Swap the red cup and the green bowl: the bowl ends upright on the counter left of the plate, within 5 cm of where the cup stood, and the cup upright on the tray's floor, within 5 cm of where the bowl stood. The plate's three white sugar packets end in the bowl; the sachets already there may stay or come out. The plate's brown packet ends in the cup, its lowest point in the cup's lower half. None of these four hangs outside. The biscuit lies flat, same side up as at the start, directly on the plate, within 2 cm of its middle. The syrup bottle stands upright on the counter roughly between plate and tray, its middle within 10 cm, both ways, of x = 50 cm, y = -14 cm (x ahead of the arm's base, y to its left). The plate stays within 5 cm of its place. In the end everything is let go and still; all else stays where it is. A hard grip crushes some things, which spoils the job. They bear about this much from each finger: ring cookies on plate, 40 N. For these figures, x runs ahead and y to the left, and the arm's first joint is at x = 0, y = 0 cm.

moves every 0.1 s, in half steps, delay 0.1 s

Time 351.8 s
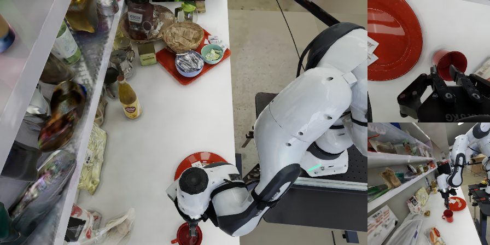C563 R506727263501598481502481402035e581586317

R487496502
R489498500
R494500500
hold
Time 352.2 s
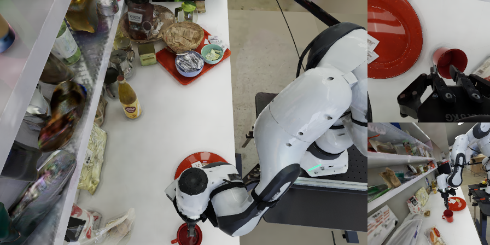C563 R505727263500598482502482402035e582586317

hold
hold
R498520499
R497540497
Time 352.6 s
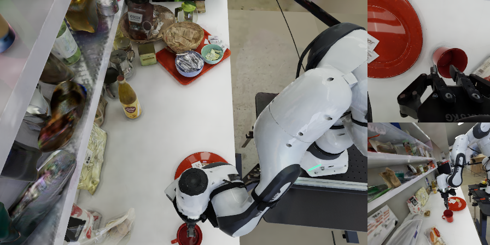C563 R505727263499598482502482402035e581587317

R497558497
R497570497
R497564497
R497554497
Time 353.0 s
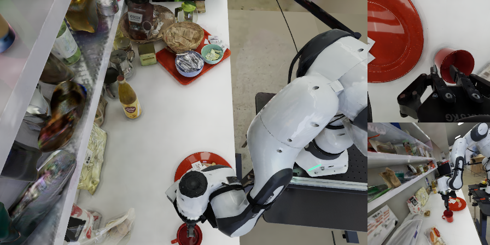C563 R505735263499598483502483402035e577590316

R497532497
R495514496
R496502499
R496496499
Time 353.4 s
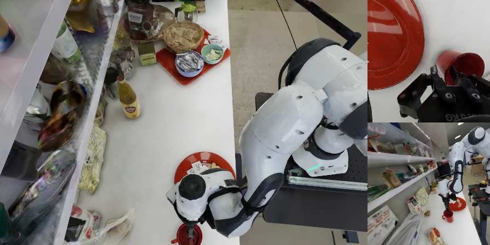C563 R505740263500598482501482402035e574594315

R498496499
R500496500
hold
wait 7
R501498503501498498465
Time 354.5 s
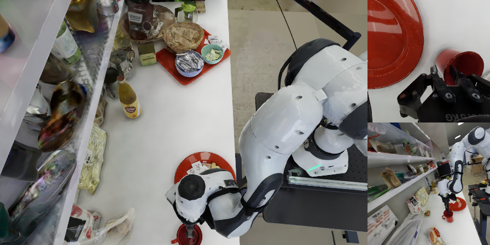C563 R504740262499598482501482402035e573594315

R501498503501498498465
R501498503501498498468
R501498503501498498478
R501498503501498498487
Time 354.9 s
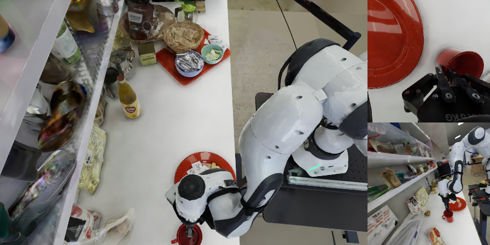C563 R504740262499598482502482402010e573594315

R501498503500500500493
R502498501500500500493
R502498501500500500493
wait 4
R502474501
R501448503
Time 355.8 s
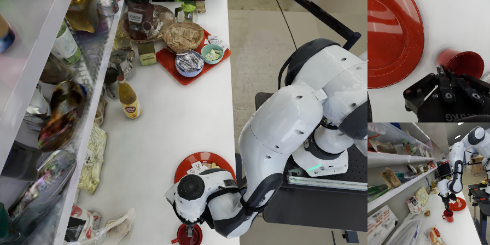C563 R504740262500598483502483402007e574593315

R503428520500496500493
R505414538500492500493
R514432584498480499493
R521456620498470499493
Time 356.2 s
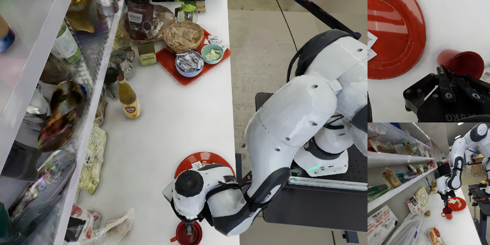C563 R503731265501599484506484402007e578589317

R529480655496462499493
R532494671496458499493
R533498675494454500493
R531496673494452500493
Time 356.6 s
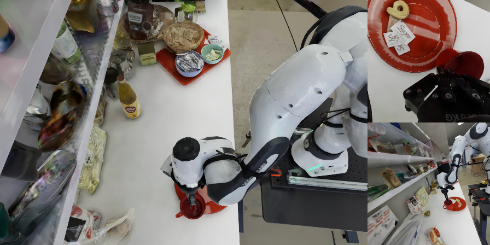C563 R505728286504599485522485404007e583584325

R531492668494452500493
R529492668496452501493
R526492669495450502493
R523494672497450503493
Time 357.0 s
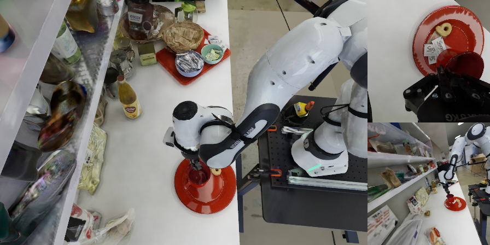C563 R509728318509598485548482414007e587582336

R522496676499448502493
R521496678499448502493
R517496678499448502493
R510496678499448502493
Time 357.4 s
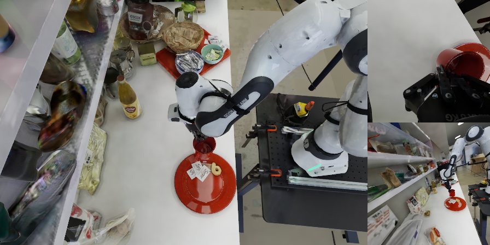C563 R514727346513598488568482429007e589581343

R506498672497450501493
R502502665497452501493
R497518639497458501493
R492532616497462501493
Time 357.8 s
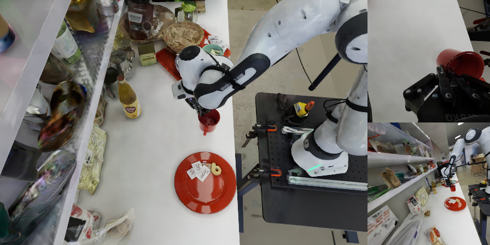C563 R518725373515598491584482448007e591582350

R486558574497474501493
R481576540497484501493
R477578515497492501493
R475576506
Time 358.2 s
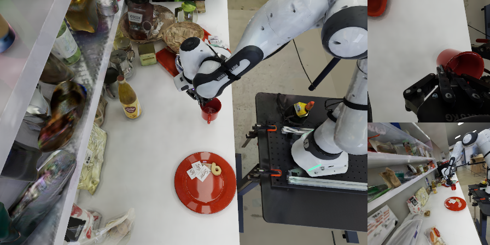C563 R520730385518598493589481459007e588585355

R473562505
R474550508
R474536508
R474526508
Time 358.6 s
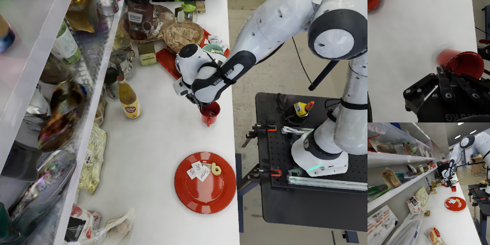C563 R520736385519598492589480460007e584589358

R476520506
R476518506
R477518505
R479518505
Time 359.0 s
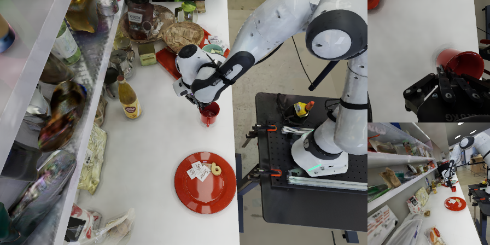C563 R519737385518598492590480460007e584590358

R482516504
R487514502
R492508499
R496502499
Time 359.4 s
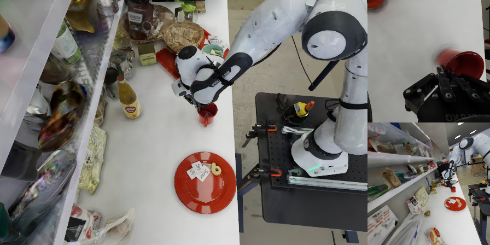C563 R517740386516598492590482460007e582591359

hold
hold
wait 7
R503496499500500500528
R503494499500500500528
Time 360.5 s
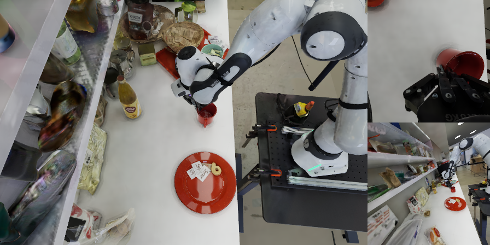C563 R516740386516598492590482461007e582591359

R503466499500500500527
R504438501500500500518
R509418516502508501509
R517408529502514501500
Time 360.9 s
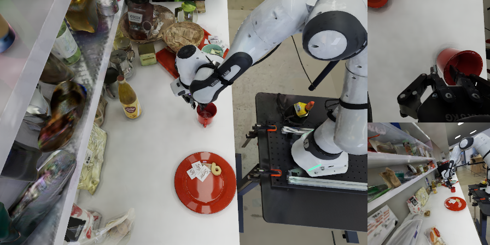C563 R515737386515599493590483461035e583590359

R533430574509538505500
R547458611512558509500
R562486648517576512500
R564506670520588516500
